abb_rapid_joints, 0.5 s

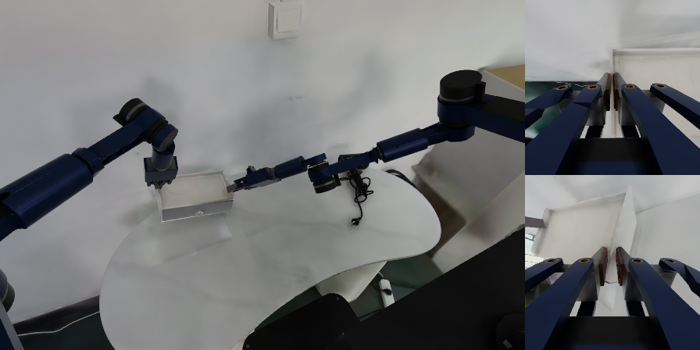R joints -14 78 -69 -141 -19 -76, 593 91 111, 48 65 -59, 23 -74 -63, 12. L joints -5 52 -70 107 -73 133, 650 320 182, 47 22 -85, -2 -96 -27, 3. Camera 18 237 799, 62 -29 -73, -42 -91 0
T_ROB_R: MoveAbsJ [-13.7,77.6,-68.9,-140.5,-18.7,-75.6], vmax, fine, tool0;
T_ROB_R: g_MoveTo 11.6;
T_ROB_L: MoveAbsJ [-4.7,51.7,-69.5,106.6,-72.9,132.7], vmax, fine, tool0;
T_ROB_L: g_MoveTo 3.4;

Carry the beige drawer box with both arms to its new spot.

T_ROB_R: MoveAbsJ [-12.0,73.4,-74.3,-135.8,-23.1,-79.8], vmax, fine, tool0;
T_ROB_R: g_MoveTo 0.0;
T_ROB_L: MoveAbsJ [-4.4,52.5,-69.3,104.9,-70.8,131.3], vmax, fine, tool0;
T_ROB_L: g_MoveTo 0.0;
